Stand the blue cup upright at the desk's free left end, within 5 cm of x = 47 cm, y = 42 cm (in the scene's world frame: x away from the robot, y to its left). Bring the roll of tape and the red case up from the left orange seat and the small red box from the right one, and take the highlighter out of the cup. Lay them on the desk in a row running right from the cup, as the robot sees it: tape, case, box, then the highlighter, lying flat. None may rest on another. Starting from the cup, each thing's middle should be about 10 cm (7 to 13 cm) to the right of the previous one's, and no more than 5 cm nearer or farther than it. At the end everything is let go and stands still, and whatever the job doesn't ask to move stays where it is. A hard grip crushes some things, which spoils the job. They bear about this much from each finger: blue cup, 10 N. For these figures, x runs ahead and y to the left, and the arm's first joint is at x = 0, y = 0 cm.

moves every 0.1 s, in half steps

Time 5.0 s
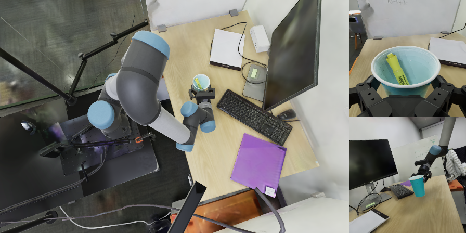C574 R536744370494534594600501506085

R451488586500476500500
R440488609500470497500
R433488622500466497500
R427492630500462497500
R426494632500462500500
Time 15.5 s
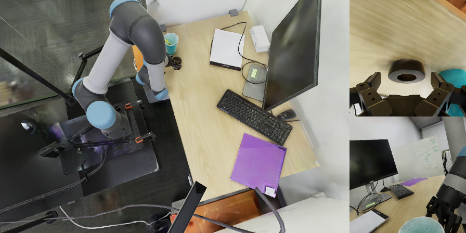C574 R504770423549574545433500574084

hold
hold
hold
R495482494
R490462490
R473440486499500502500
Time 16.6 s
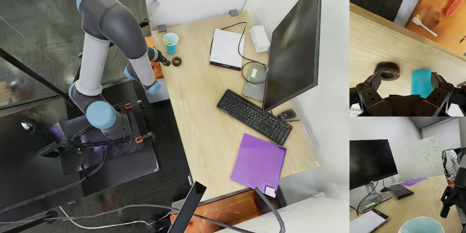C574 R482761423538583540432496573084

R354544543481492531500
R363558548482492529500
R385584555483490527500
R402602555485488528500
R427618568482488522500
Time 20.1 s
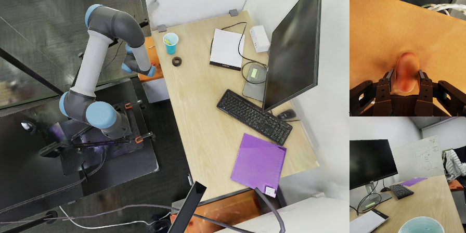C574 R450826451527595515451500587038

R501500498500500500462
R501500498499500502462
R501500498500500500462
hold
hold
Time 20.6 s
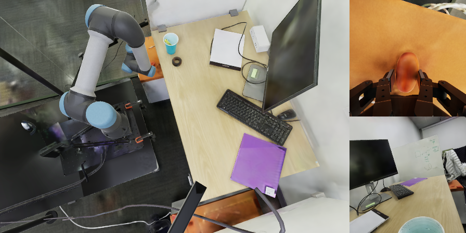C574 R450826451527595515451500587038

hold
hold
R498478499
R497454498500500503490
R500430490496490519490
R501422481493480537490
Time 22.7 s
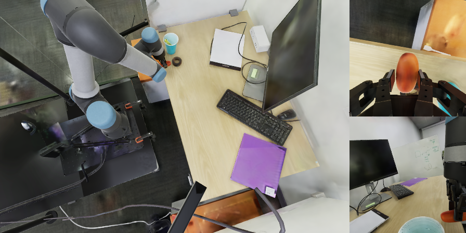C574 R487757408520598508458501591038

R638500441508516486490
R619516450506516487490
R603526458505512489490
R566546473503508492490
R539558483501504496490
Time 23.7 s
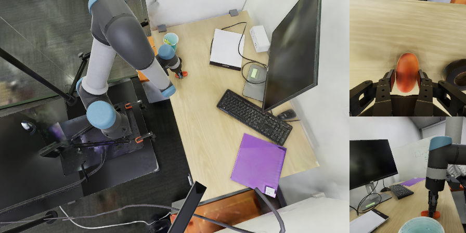C574 R511770398529595510467500594038

R503502500500500500520
R503502500500500500520
R503500500500500500512
hold
hold
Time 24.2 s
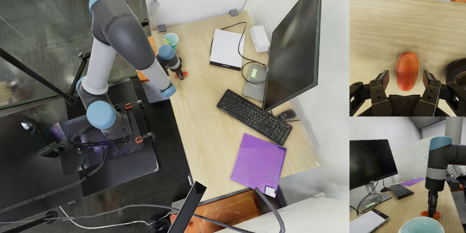C574 R511770398529595510467500594058

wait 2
R497484500
R494464498
R489432505499502502500
R485412511499502504500
R478398545495504514500
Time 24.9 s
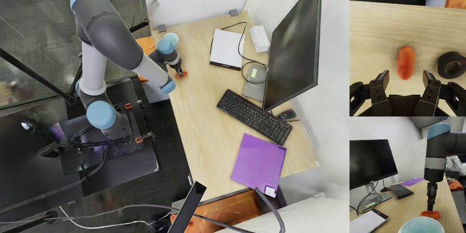C574 R509758399526596509468500595058

R472396574494506523500
R467396604492508529471
R466400611491510530471
R465410622491510533474
R465416625492510536490
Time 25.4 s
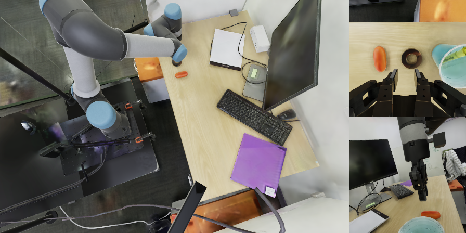C574 R502737422503600500475500597029

R464436627492510539500
R461450624491510537500
R464480602494508530500
R468498580495506524500
R477526543498504513500
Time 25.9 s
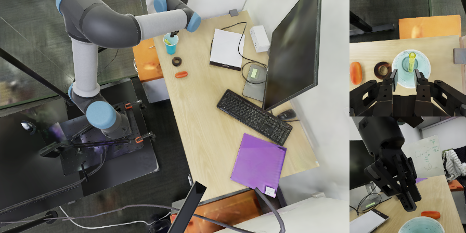C574 R495730445478597496482500598029

R483542524498502506500
R490534507
R492516504
R494502501
R496502502
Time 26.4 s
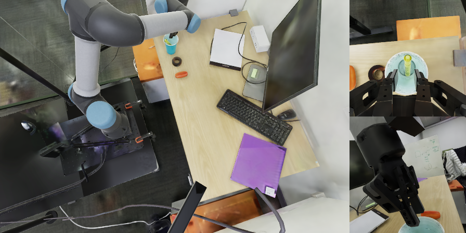C574 R494735446476597495483500598029

R496500502
R496500502
R496500502
hold
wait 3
R497516500
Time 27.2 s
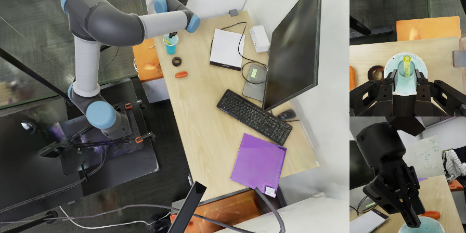C574 R493735447476597495482500598029

R492534501500498500500
R488550499
R488556499
R490558497
R491556499
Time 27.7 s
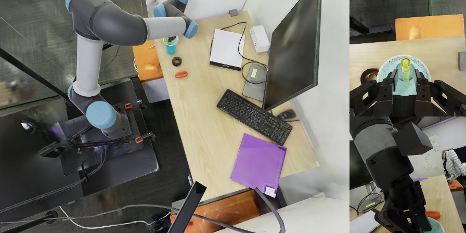C574 R491745447477597495482500598029

R492544497
R494536498
R496520499
R497512498
R497504498499498502471
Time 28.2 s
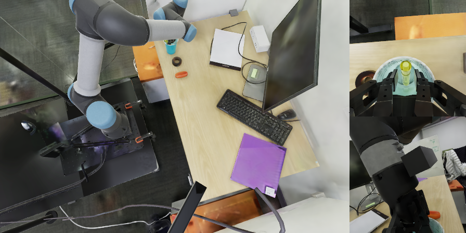C574 R490751447477597495481500598027

R498504499499498502471
R500502500500500500475
R500504500500500500485
R498502499500500500485
R498502499499500502485
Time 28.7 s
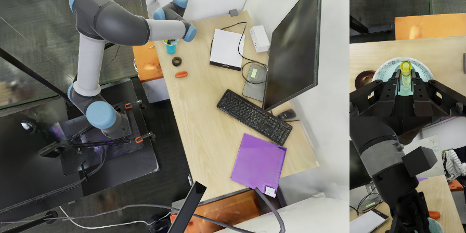C574 R490751447477597495481500598015

hold
hold
hold
hold
R500482497
R501462498
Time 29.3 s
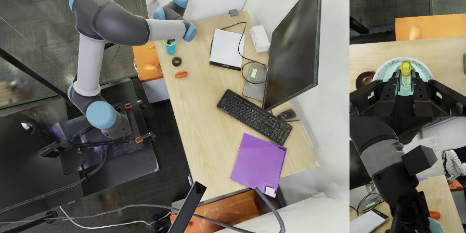C574 R490750446476597495481501598015

R500422500
R503394502
R503368502
R504360501
R510384483505494493490
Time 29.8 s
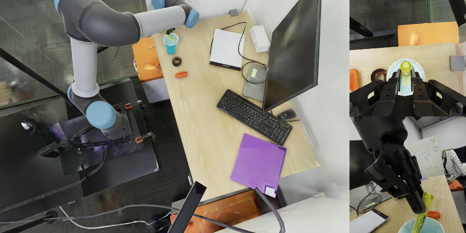C574 R490726446476597494481501598015

R518412464505490489490
R534460424508480479490
R546484398511476471490
R554512369515468464490
R557520361518466464490
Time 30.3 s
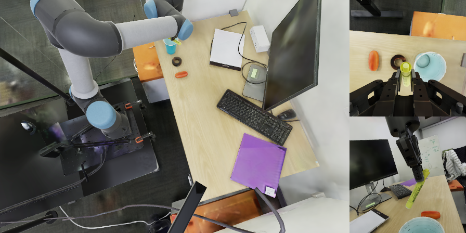C574 R498721426495600499463499593015

R559532358520466465490
R558536360522468466490
R557542361523468467490
R556546363523468467490
R555548365525468469490
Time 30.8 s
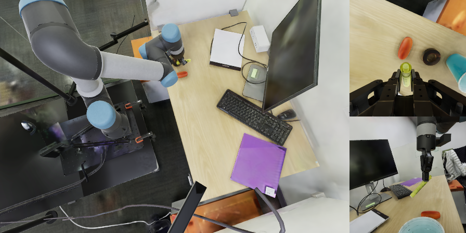C574 R510732394519596519439496579015

R552550365525468471490
R552554365527468472490
R551558367529470474490
R547566369530472475490
R541572370529474476490
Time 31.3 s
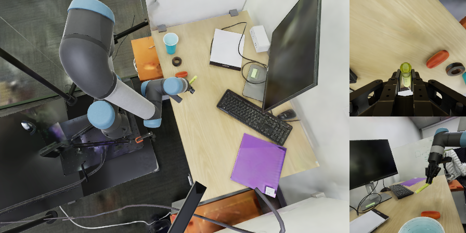C574 R521746364530584546420495560015

R528582378527478475490
R516588384527482472490
R504586422519490479490
R501580454511496488490
R500560486
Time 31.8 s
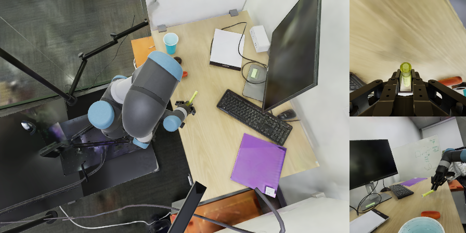C574 R523763346536571561414499551015

R501544491
R502520497
R502508497
R505500496498500499525
R505500496498500499525
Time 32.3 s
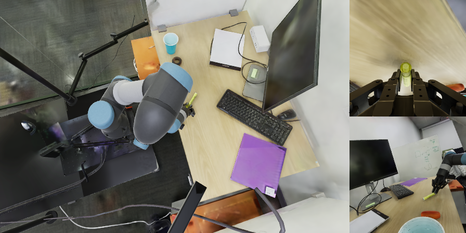C574 R523769345536570561414499551015

R504500498498500499525
R502500497501500498514
hold
hold
hold
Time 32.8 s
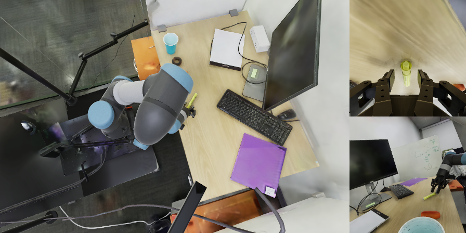C574 R523769345536570561414500551040

hold
R498480496
R494462491
R496440468498500503500
R500436448497500508500
R511450405493504517500
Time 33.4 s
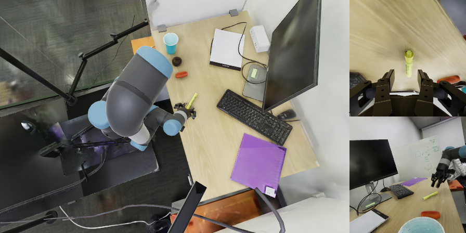C574 R522759338533572560414497551040

R518470375493506524500
R513492347491514523526
R501500344490518517526
R486512340486526512523
R477514342486530510511
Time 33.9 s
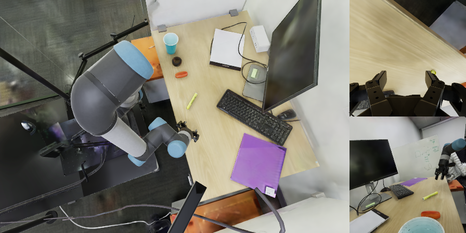C574 R523759305529582550423488563066

R472518343487534508500
R471520344489534509500
R470524346489534509500
R470526346487534511500
R470530346489534512500
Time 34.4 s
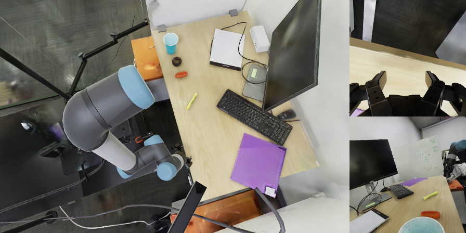C574 R516764269534588533444491582066

R470532346491534513500
R470532346492534511500
R468532348492534511500
R467534346492536511500
R466536348494536513500
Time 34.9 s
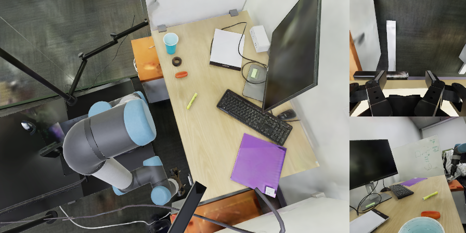C574 R510770237532593519466492594066

R466538348494536513500
R467540349494534513500
R466546351495536514500
R466548351495536514500
R468554355497536515500
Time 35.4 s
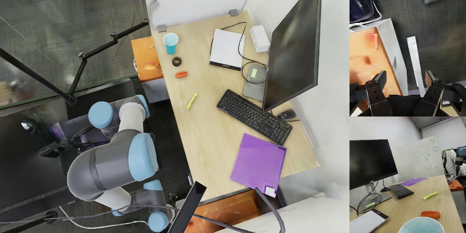C574 R502781199525597505497495600066

R470556356497534515500
R477568371498530513500
R481578386499528512500
R491578430500518507500
R497570463502510504500
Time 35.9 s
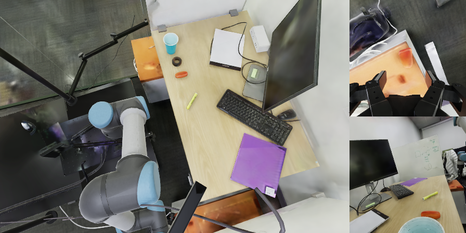C574 R499796174517599499518498598066

R500542493
R500518497
hold
hold
R504524501500492507500
R510548503499486512500
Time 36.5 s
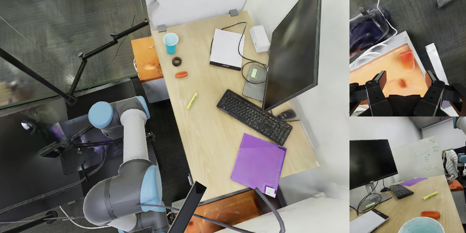C574 R499802173514599500516498599066

R524586505499474522500
R530606506499468526500
R524606505499474522500
R513590506499484512500
R504564505499494504500
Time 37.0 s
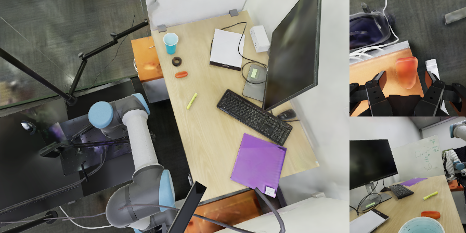C574 R503823174500600500499500600066

R502546504
R500522503500500500460
R500510503500500500460
R502500501500500500460
R499500502500500500460
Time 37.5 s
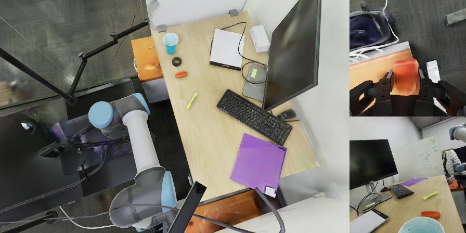C574 R503827174500600500499500600037

R500498503500500500463
R502498501500500500463
R500498500500500500463
R500498500
hold
R499474502
R496450502
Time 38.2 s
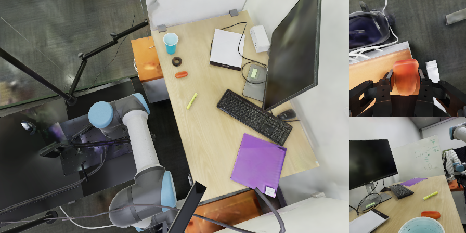C574 R503824175500600500499500600037

R493416527
R492400549501498498490
R494394584501496498490
R497400601500494497490
R499408619
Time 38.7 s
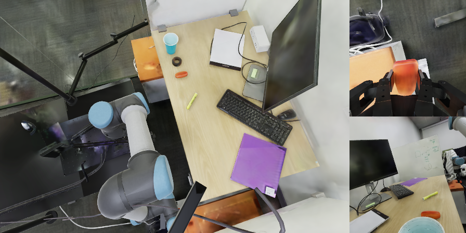C574 R502803191501600500497500600037

R501412623498494499490
R503418627
R503422630500494500490
R504428633498494499490
R505430634500492497490
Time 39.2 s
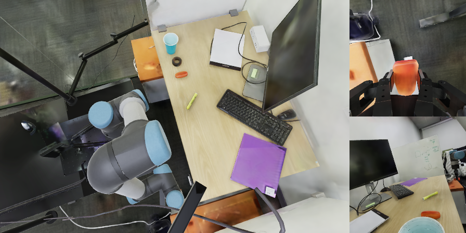C574 R502786221501600500492500600037

R506436637500494497490
R506438637500494500490
R508444641500494500490
R509446639500492500490
R512452641498492499490
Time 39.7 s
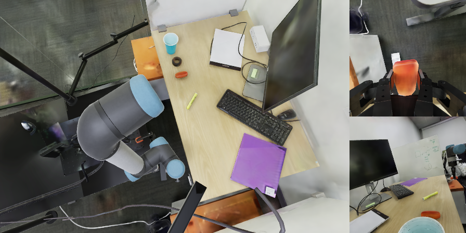C574 R503773249501600501488500599037

R514454642498494499490
R516460646500494500490
R516462646500494500490
R516466646500492500490
R516468646500492500490
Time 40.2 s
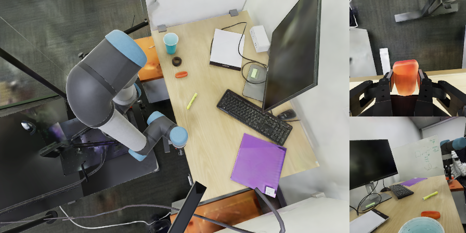C574 R507763286502600500482500598037

R517472649500492500490
R518474650500494500490
R518476650500494500490
R519478649499492502490
R519482649499492502490
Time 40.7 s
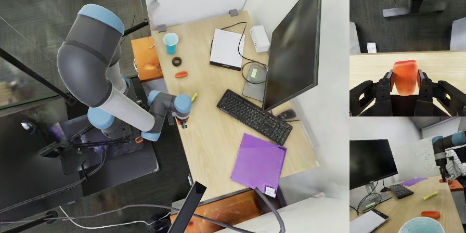C574 R511758317501600500477500597037

R522484648499492502490
R522492648502494501490
R521496650500492500490
R519504649499492502490
R518508650499492502490
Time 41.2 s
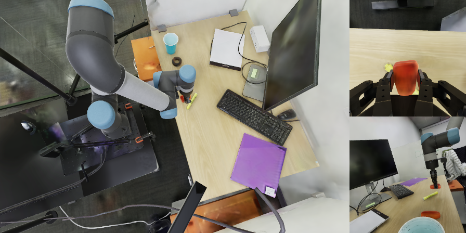C574 R516756354501600500471500596037

R517524635500494503490
R516536622502494501490
R510554579
R505564548
R501558516
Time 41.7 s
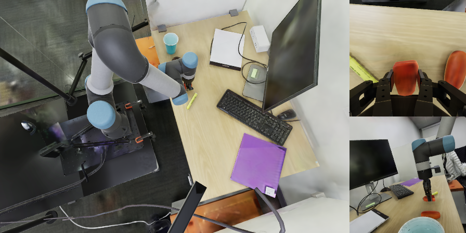C574 R519766375500600500468500595037

R501544508
R499522502
R499512502
R499504502499500502523
R499504502499500502523
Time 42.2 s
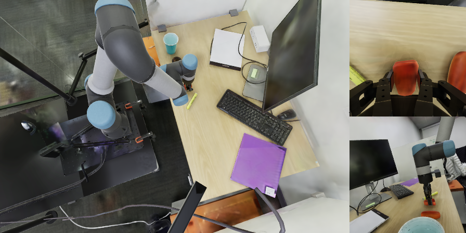C574 R519770375500600500468500595037

R499504502500500500523
R499504502500498500515
hold
hold
hold
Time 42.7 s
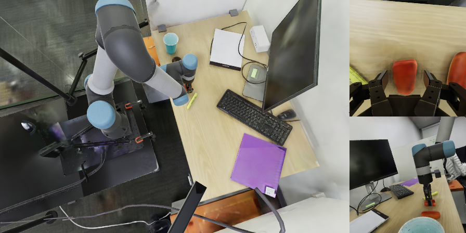C574 R519771375500600500467500594060

hold
R498482499
R500464500
R500432500
R503412500
R503390500501500498525
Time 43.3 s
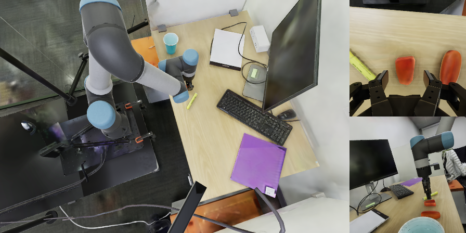C574 R519759375499600500467500594061

R503384500500500497525
R503400500500500497522
R504422501500502500510
R504460501
R504480501
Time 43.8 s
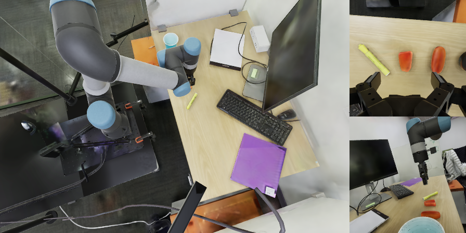C574 R519742375499600500467500595085

R504494498
R504494498
R504496498
R503496500
R501496498
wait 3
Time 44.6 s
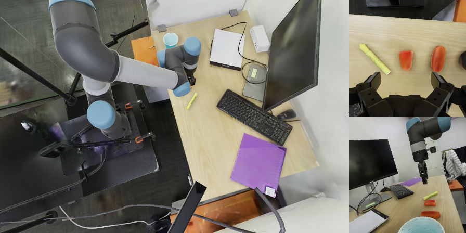C574 R519741375499600500468500595085

hold
hold
hold
hold
hold
